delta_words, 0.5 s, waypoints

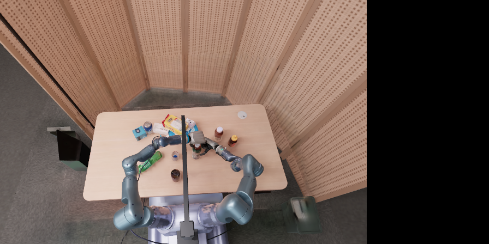R 79 1310 557, -90 27 -34, -35 0 94, 80, tips -33 78 126, -47 148 132, -46 75 91, -54 66 71, -70 68 55. L 68 1234 554, 1 100 -7, 96 1 29, 47, tips -4 89 123, 12 131 140, 18 75 88, 38 79 89, 57 85 84. Camera 1432, -2 86 51, 100 2 0

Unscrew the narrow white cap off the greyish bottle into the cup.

R left 3 tipaway 0 close 65t502507495i500492501 L down 3 tipaway 0 close 47t499505493i500492499
